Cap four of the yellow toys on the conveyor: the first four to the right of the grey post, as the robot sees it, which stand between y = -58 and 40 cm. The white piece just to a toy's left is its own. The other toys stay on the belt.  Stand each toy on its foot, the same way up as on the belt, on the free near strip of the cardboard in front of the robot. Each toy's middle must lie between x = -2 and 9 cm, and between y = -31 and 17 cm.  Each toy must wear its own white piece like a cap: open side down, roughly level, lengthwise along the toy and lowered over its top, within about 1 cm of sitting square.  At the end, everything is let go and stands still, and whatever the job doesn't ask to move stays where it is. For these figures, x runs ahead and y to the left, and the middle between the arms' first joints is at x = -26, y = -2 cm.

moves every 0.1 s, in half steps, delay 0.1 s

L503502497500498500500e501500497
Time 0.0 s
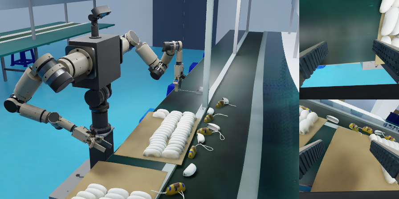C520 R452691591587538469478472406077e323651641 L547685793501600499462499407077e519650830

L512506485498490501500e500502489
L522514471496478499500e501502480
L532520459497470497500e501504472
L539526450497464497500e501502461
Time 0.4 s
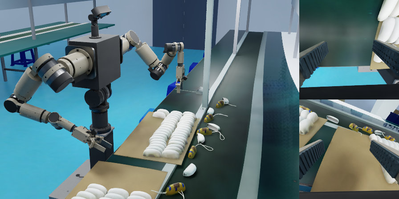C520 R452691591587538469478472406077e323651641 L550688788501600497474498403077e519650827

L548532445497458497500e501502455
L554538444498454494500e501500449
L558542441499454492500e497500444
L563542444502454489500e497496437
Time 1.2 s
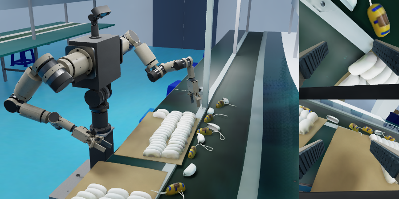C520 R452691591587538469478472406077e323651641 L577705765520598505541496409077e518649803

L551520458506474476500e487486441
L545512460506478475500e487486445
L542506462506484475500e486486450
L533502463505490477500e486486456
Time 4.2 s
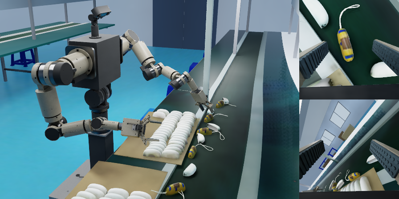C520 R514668592598505482485580442077e376683625 L595708749550584520558484420077e512643781

hold
hold
R505508496503502501500e505500502
R519528487513502506500e520502491
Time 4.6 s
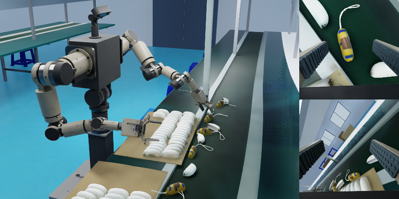C520 R514668592598505481485580442077e377683624 L595708749550584520558484420077e512643781

R536552476526502512500e537502474
R549572464538506516500e554500462
R556588448545510520500e568496452
R557596435553516524500e580490444
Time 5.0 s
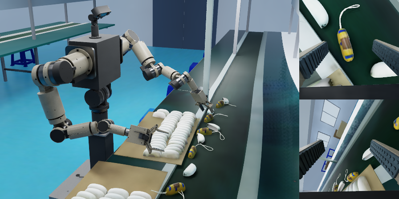C520 R522682585596521481473589464077e386683618 L595708749550584520558484420077e512643781

R552594426559522528500e590480438
R543588419561528529500e595468434
R531576415566536530500e595458432
R517564416568542531500e592446431
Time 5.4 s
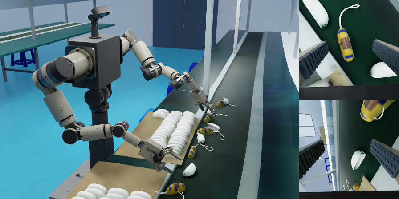C520 R532705569583551480451586516077e405677605 L595708749550584520558484420077e512643781

R505538426566544525500e585438434
R494516441564544524500e574432440
R486500456561544523500e566428447
R485484469556542520500e555430453
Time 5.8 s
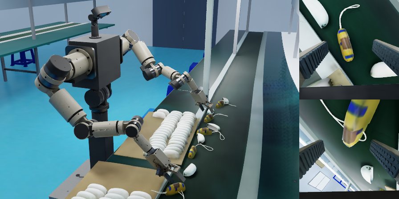C520 R531714554562578491453545576077e424662590 L595708749550584520558484420077e512643781

R483474483548536517500e543434461
R487470492540528511500e532446470
R491472499531520508500e522458477
R494482502517512505500e512476487
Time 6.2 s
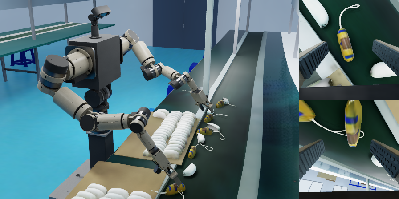C520 R528709552553585503468516593077e432652583 L595708749550584520558484420077e512643781

R497494499504504501500e503492497
R500500500
hold
hold
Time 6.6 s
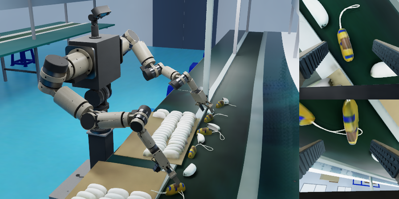C520 R527708552552585506471511595077e433649582 L595708749550584520558484420077e512643781

hold
R497510503502500499473 L495508504503498501475
R494522506502502499473 L492514507503496501475
R494522506503502501480 L494512506503494501482
R497520503 L499518504
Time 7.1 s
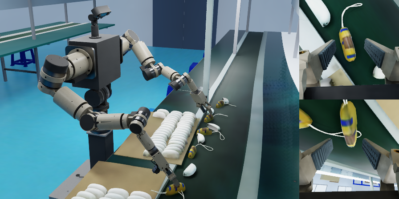C520 R527711552552585506472510596052e432651583 L594709750549584522560486422052e512642780

R503520501 L507522502
R503520501 L508524506e508494506
R501520502 L508524506e508492506
R501520502 L511524507
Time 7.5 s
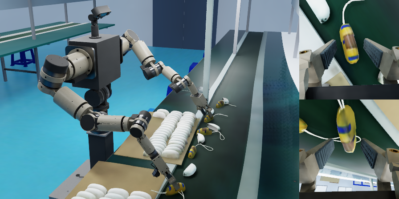C520 R527715553552585506472510596050e432651583 L595715750549584523561486422051e513639779

R500512500 L505514502
R500510500 L503508501e501500502
R503514501 L505512502e503498501
R503508501500500500460 L503508503499500498460e501502502
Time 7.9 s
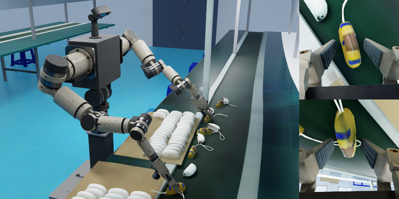C520 R527718553552585506472510596050e432651584 L596718751549584523561486422051e513637778

R500502500500500500460 L501500502499500498460e498512507
R500500500500500500461 L499502498500500500460
R500500500500500500474 L500502500501500502474
R500500500500500500474 L500500500500500500474
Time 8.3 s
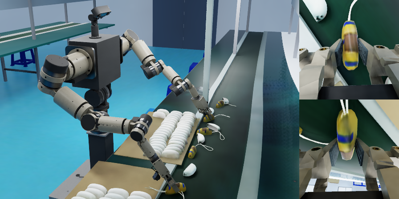C520 R527719553552585506472510596027e433651584 L596719751549584523561486422027e513637778

R500500500500500500474 L500498500500500500474e500508506
R500488500 L498490501
R500476500 L500474500
R500474500 L500476500
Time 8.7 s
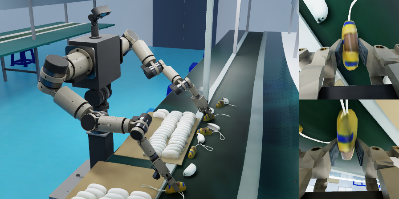C520 R527716553552585507472509596027e433651584 L596716751549584523561486422027e514638779

R500474500 L500476500
R500472500 L500474500
R502472499 L500474500
R501472497 L500474500
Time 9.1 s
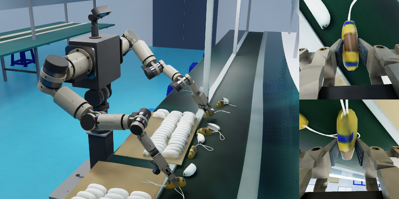C520 R527711553552585507472509596027e432650583 L596711751549584523561486422027e515638781

R499472498 L501474497
R500472500 L501472497
R502472499 L500474500e513492512
R502484499e494494489 L500486500e510494511
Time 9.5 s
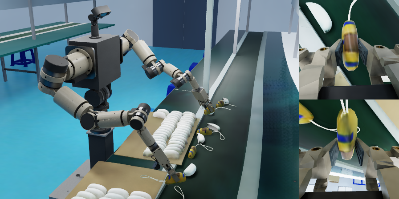C520 R527705553552585507472509596027e433649582 L596705751549584523561486422027e516638782

Re492498490 L503496501
R497502497
hold
hold
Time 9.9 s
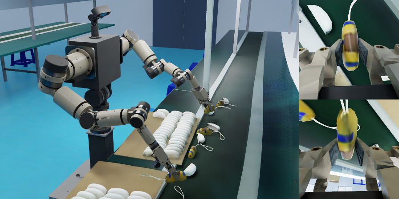C520 R527704553552585506472510596027e432648580 L596704751549584523561486422027e517637783

hold
L499500496500502500490e501502502
L497502491499508503490e502504506
L493504486500514506490e503506508
L488504479501518508490e503506509
L484502472499526509490e503510516
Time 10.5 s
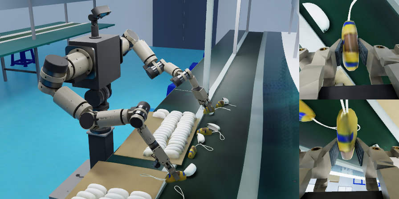C520 R527704553552585506472510596027e432648580 L595704748547586518554488416027e517638784

L482502466497532510490e506514521
L474502458498536511490e505510520
L467502456500542511490e505510520
L460500453498550511490e507512525
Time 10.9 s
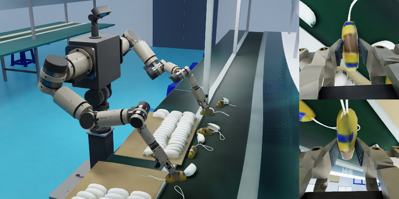C520 R527704553552585506472510596027e432648580 L590704740544590505532490406027e518640788

L452496449498554511490e507512525
L446494449497556510490e504510524
L438492450496560508490e506512528
L427488452496564506490e506512530
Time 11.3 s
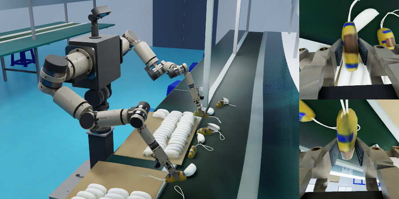C520 R527704553552585506472510596027e432648580 L578703728534593486490489401027e520642794

L418486455495568504490e504512530
L412486461494568502490e504512528
L405484466494568502490e504510528
L401482474494570500490e504508528
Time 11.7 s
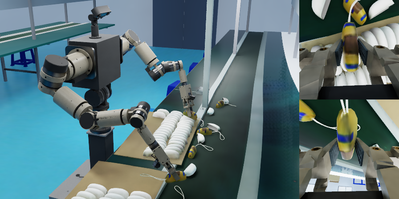C520 R527704553552585506472510596027e432648580 L559700719519593468441485421027e521645801

L398478481490568497490e503510531
L396478488490566497490e502510529
L395480497490564497490e501508525
L401478501490560495490e501506525
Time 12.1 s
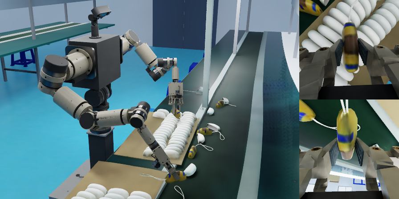C520 R527704553552585506472510596027e432648580 L536695715500590456409482463027e521647807

L405478508488556496490e502506523
L411480513489550498490e500506523
L423482515490544497490e500504517
L435484515490536497490e501502515
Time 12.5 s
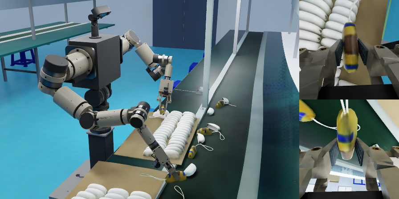C520 R527704553552585506472510596027e432648580 L515690716483586452402483506027e521648812

L448488514493528498490e500502513
L462492512496520499490e500502506
L480496505497512499490e499500504
L494498502e501500502
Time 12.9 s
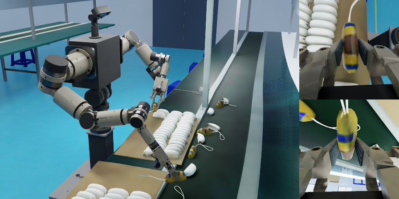C520 R527704553552585506472510596027e432648580 L505688719474584452404485525027e521649814

hold
hold
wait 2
R504494501499500498490e500500500
R515478505494498496490e497500499
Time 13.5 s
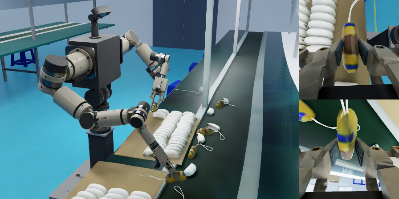C520 R528703553552585506472510596027e432648580 L504688719474584453405486527027e521649814

R529458515490494491490e497498497
R540442530486490486490e497498497
R546432552484488485490e497498497
R546430581484482485490e497494497
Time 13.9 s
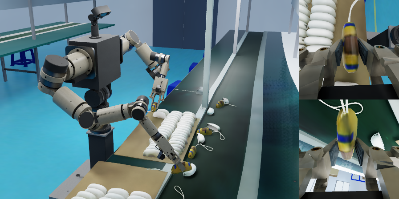C520 R536690560560580502468522592027e431648580 L504688719474584453405486527027e521649814

R539436616484474485490e496494495
R525454648487468488490e496496495
R506478676491464493490e497496499
R478502699495460498490e497498499
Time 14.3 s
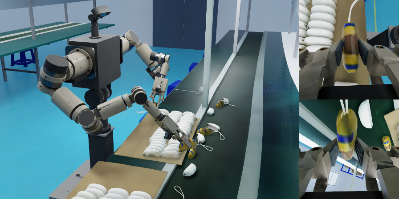C520 R542680588567574508453533581027e430647579 L504688719474584453405486527027e521649814

R444528711499458503490e495500498
R411550708501456508490e495500498
R380568700503456516490e496502501
R358574678505460520490e498502501
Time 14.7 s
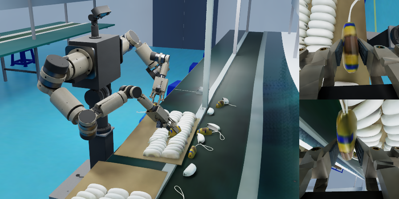C520 R527687634557576529427531561027e430647579 L504688719474584453405486527027e521649814

R349572647504464522490e498502501
R352566615504470524490e499504503
R370550587506476521490e498504501
R401534557503482516490e498502501
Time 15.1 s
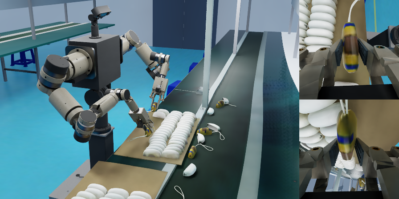C520 R495702665534583545410515542027e429647579 L504688719474584453405486527027e521649814

R441520530501490508490e500502500
R478508510e500500500
hold
hold
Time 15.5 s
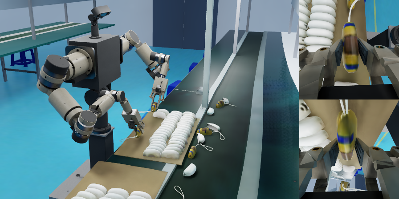C520 R484706671527584547407509536027e429648579 L504688719474584453405486527027e521649815

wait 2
R500502500 L500512500
R500504500 L500524500
R500506500 L498528501e472540493
R500508500e486530514 L500528500e466544489
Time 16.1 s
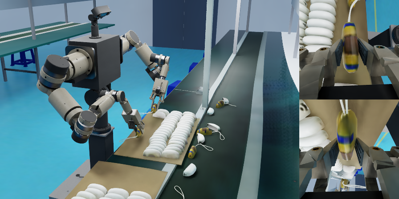C520 R484706671527584547407509536027e428648579 L504691719474584453405486527027e520651815

R500508500e483534517 L497528497
R499506503 L497528499
R500506500 L498528501
R500506500 L500522500e472530493
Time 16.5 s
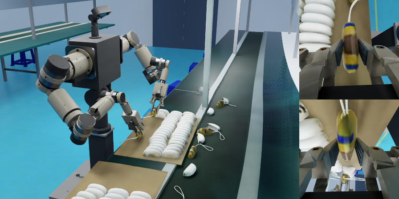C520 R484708670527584547407509536027e426653581 L504697719474584452405486527027e515657814

R498506501e491516510 L500524500e468534488
R500508500e489520510 L497526497
R499508503 L498528501
R498506501 L500528500
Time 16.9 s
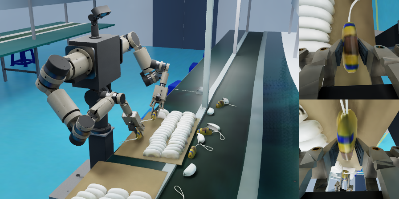C520 R484709670527584547407509536027e425655583 L504703719474584452405486527027e509663813

R500506500 L500528500e475522494
R500508500 L500526500e472524493
R500508500 L497526497
R499506498 L497524499
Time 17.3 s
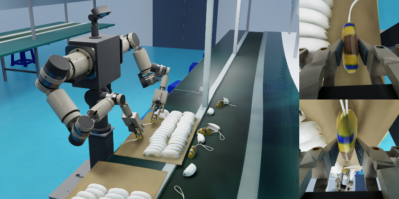C520 R484711671527584547407509536027e424656583 L504708719474584453405486527027e506666812

R499510498 L498518501
R500516500e491514510 L501516502
R500510500500500500526e493512509 L501510502500500500526e486510497
R499502503501500502526 L500502500500500500526e487510494
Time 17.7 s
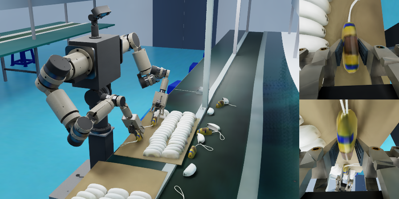C520 R484713670527584547407509536028e423657583 L504712719474584453405486527028e504667813

R500500500500498500522 L499500498500500500522
R500500500499498498506 L500500500500500500506
hold
hold
